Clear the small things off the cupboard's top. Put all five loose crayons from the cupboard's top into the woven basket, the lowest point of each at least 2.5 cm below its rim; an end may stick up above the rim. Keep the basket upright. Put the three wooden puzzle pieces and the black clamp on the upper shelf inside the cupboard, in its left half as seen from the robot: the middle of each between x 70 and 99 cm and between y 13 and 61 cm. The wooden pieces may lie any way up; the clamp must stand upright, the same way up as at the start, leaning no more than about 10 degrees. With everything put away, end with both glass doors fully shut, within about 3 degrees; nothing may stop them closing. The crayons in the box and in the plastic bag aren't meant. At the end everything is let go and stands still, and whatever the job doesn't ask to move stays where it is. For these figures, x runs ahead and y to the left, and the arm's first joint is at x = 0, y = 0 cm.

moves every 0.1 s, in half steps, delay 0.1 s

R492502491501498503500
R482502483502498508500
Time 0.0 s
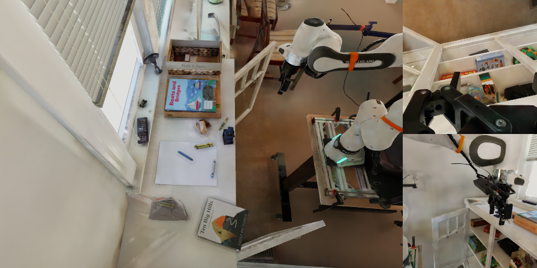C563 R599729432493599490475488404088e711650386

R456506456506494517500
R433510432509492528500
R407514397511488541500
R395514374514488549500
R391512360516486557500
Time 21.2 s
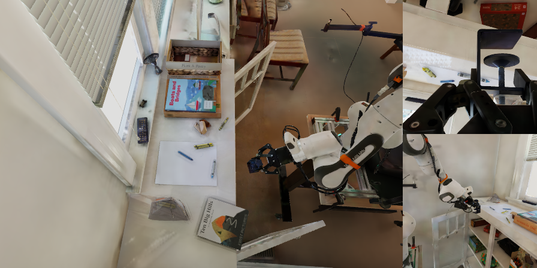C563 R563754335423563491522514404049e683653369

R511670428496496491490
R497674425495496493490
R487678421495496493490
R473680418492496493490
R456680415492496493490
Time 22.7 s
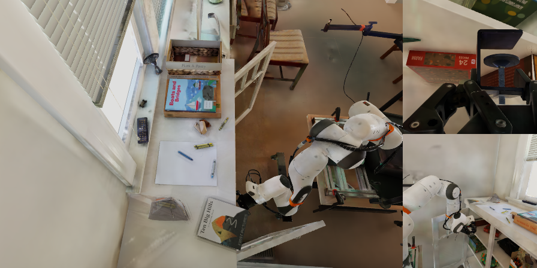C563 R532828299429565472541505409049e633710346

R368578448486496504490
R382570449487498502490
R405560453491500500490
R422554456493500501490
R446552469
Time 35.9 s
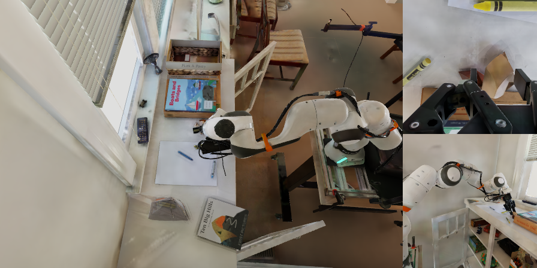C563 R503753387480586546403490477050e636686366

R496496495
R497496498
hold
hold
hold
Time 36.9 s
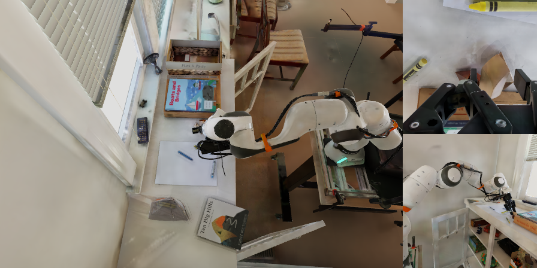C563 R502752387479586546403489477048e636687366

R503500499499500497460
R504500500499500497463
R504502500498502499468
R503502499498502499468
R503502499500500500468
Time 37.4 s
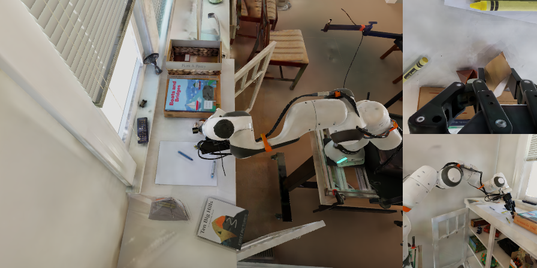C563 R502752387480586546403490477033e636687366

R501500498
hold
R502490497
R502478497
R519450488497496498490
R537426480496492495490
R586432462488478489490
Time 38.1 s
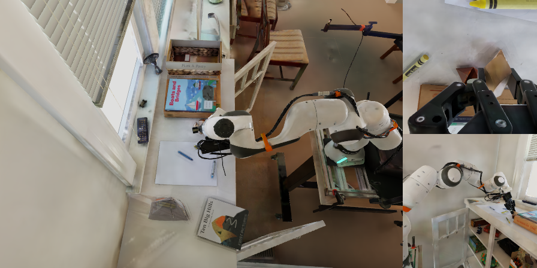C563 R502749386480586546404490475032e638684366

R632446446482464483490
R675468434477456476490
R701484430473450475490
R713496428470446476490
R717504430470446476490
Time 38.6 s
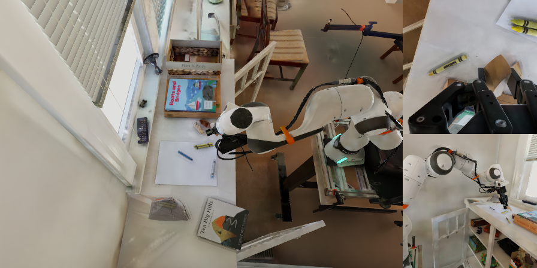C563 R524740376483594531411500454032e654668369

R713522428468442475490
R705536426465438476490
R682566422469436482490
R661590423472436489490
R623622425481442505490
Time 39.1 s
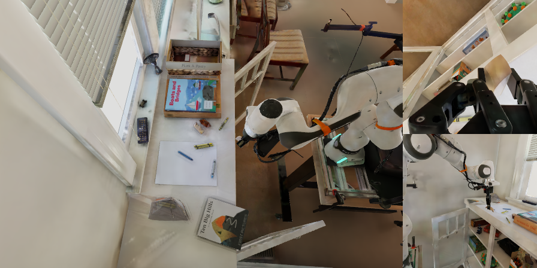C563 R555746361494599508435502424032e674655375

R594646427487446518490
R561662433492454526490
R541670440494458527490
R519670446494460527490
R500670452494462527490
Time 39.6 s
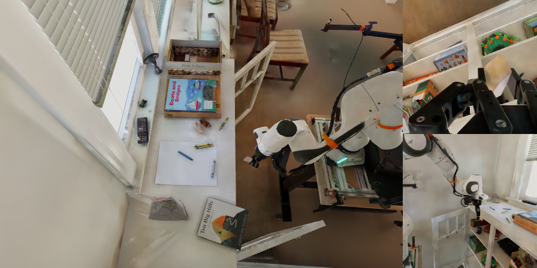C563 R565774347482598499462492408032e675655374

R488672452495464525490
R482672451495464525490
R476672449497464526490
R470672451497464526490
R458668453498460529490
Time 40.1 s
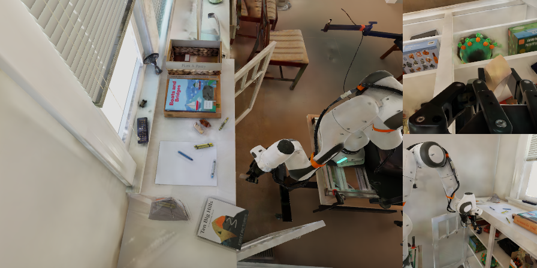C563 R563806337470595490486486402032e657667366

R444664450497458530490
R418654446499462534490
R398648440501464539490
R369620435505470544490
R349598430509474549490
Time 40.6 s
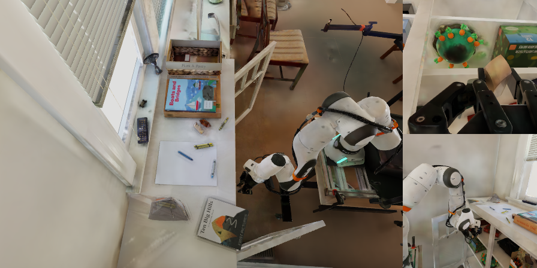C563 R551834328457589483510486402032e637690360

R335564434512478553490
R330540436513480554490
R345526444512484548490
R363522454510486543490
R392524464507488532490
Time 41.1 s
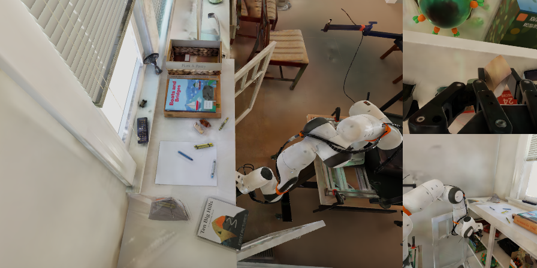C563 R525844319439577483522496403032e629716350

R413526471505492524490
R437522481503494515490
R456518484503496511490
R471510486502496508490
R479504488502496505490
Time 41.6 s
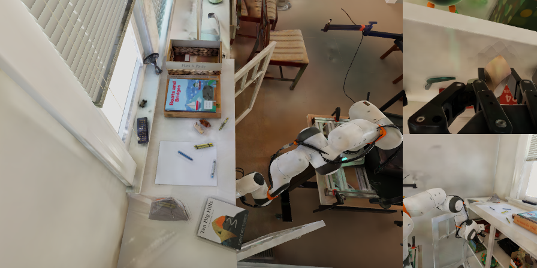C563 R514849316433572482525499403032e628731349

R486500492
R491498495
R495496497
R498496499
R498496499
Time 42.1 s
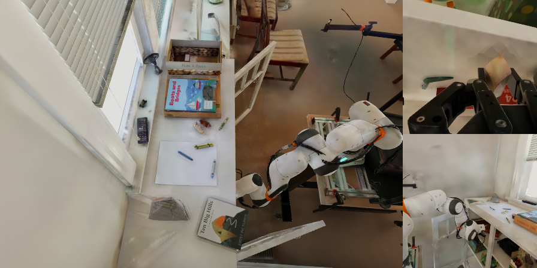C563 R513850315432571481525499403032e628734349

hold
R500498500503498502516
R501498498502498501516
R504498498502500501516
R503498495502500501510
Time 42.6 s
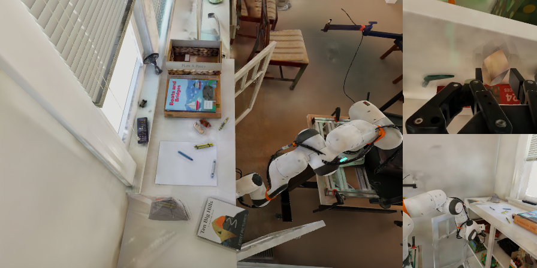C563 R512849315432571482526500403047e628734349

R504500498
R504500498
hold
R502500504
R502500504
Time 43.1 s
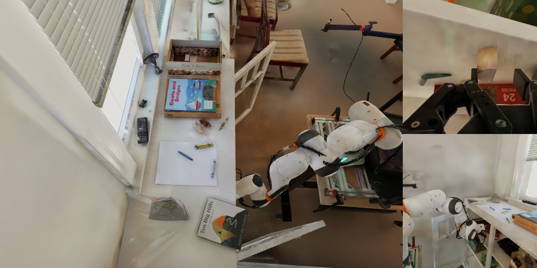C563 R512849315432571482527501404048e629734348

hold
hold
hold
hold
R510492503
R518482505
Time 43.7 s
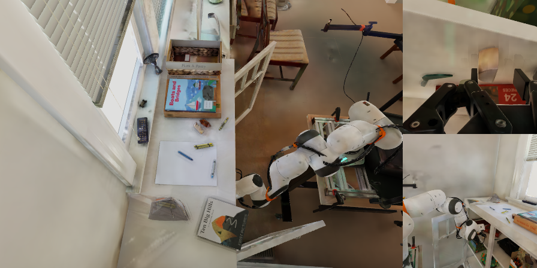C563 R513849315432571482526501403048e629733347

R543458513
R565434519
R608424533494502494500
R642422546489502487500
R662408560486502480500
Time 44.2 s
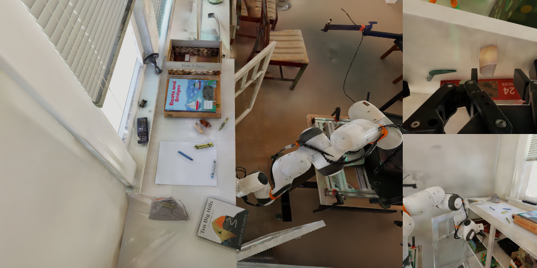C563 R521843319430570482524499403048e630722349

R668394565484500479500
R647362569483508477500
R628338570484514475500
R607318563487520474500
R595310559488520473500
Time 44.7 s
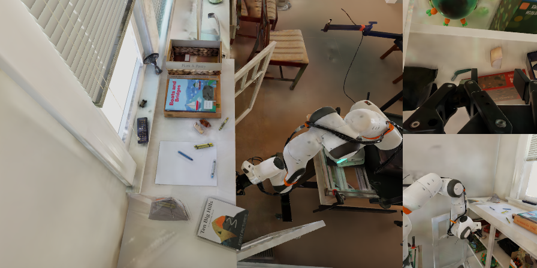C563 R541824333436574482514489402048e636695358

R587310558489522471500
R580310562491522472500
R575312563491522474500
R572314564492522477500
R564316566492522477500
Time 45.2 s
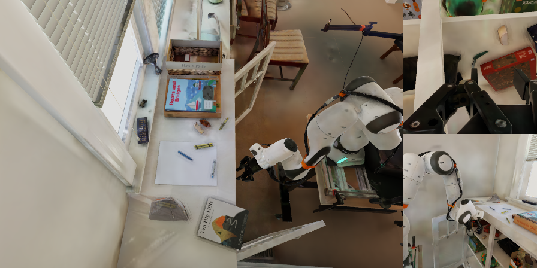C563 R550793344445582487496482402048e657666369

R556318568492524477500
R533322576490526478500
R515326580491526479500
R478342591502532485500
R444356599511536493500
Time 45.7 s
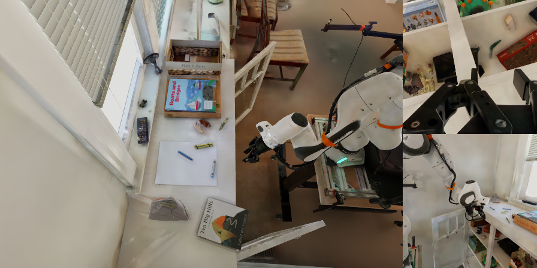C563 R555763358455589491474477406048e681653379

R404384609523540499500
R378410615530542503500
R354438612534542505500
R334458610535542508500
R331474600533536507500
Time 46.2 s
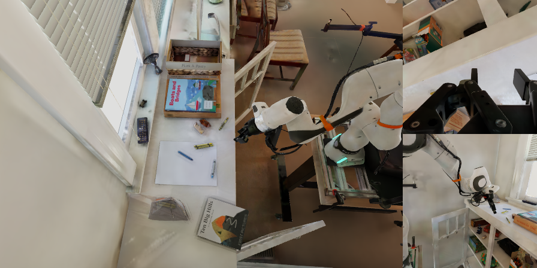C563 R539746377455588514450489414048e679654380

R333482592531532506500
R359486574527526506500
R381484559522520506500
R411482544519514504500
R434480531515510502500
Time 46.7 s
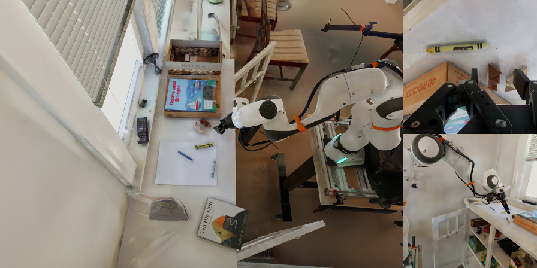C563 R518746389457585531437496422048e662660377

R452480523512506502500
R463480520512504502500
R474482517511502501500
R480484514511500501500
R481484512509500500500
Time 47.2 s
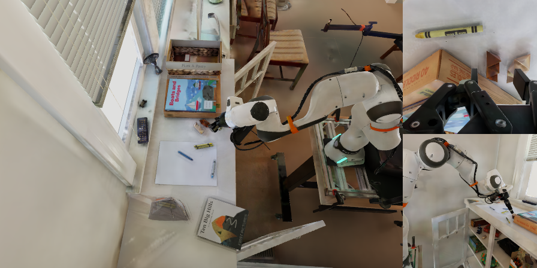C563 R514745391457584534435497424048e658663376

R484484512509500500500
R484484512509500500500
R486488508506500501500
R490494506
R494498503
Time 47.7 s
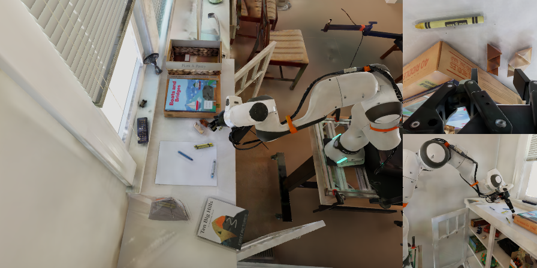C563 R513743393457582537435500424048e657664375

hold
hold
hold
R504500498
R504500498
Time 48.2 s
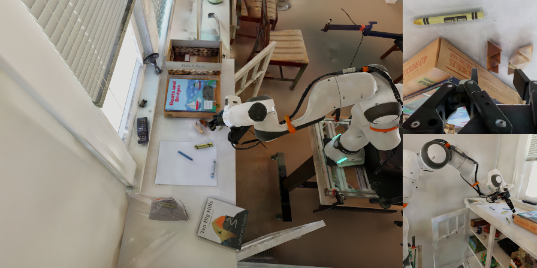C563 R512744393457582537435500424048e656664375

R504500498
hold
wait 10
R497508501500496500493
R493516505500494500493
R482530508500488500494
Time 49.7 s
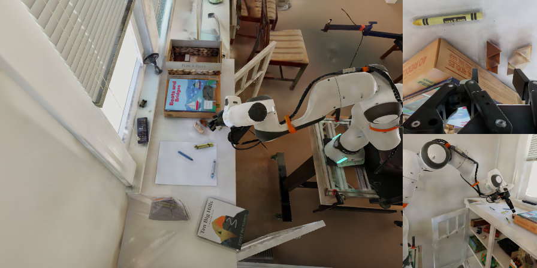C563 R512744393457582537435500424041e656665376

R471542511500484500500
R464548512502484501500
R461552512502488501500
R460548510499490502500
R458544509499492502500
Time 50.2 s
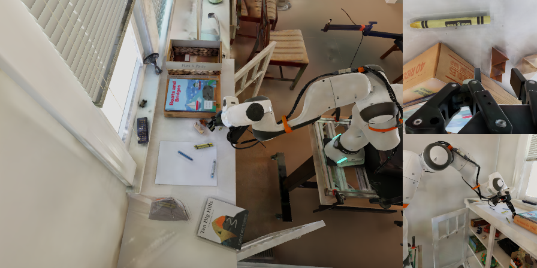C563 R510751396456582536437501422041e653666376

R459532507499492502500
R460526505501492503500
R462518502501492503500
R463514500499492502500
R466508499499492502500
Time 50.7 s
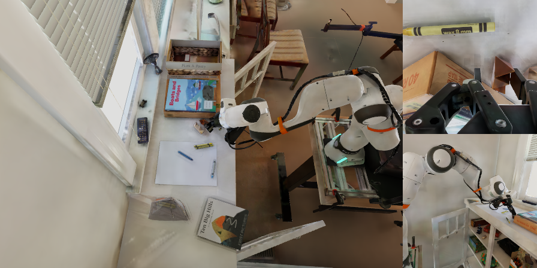C563 R509755397456582536438501422041e651668377

R469506498499492502500
R471506498498494503500
R472506496498494503500
R472506496498494503500
R476508498
